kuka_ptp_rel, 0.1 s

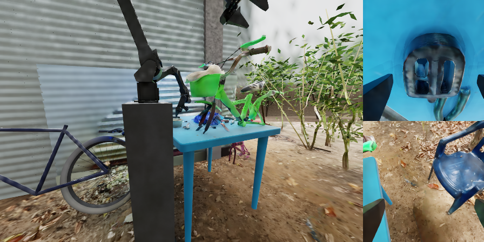R joints -12 69 73 -44 0 0, 340 -284 458, 74 -16 -65, -22 -98 -1, 86. L joints 37 152 100 -51 -18 54, 283 493 35, -36 11 -93, -32 -95 1, 83. Camera -13 -641 205, 29 94 -19, 96 -29 0

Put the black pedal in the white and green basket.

R: GRIP(85.8)
L: PTP_REL {A1 0.09, A2 -0.05, A3 -0.33, A4 0.29, A5 -0.01, A6 0.09}
L: GRIP(82.9)
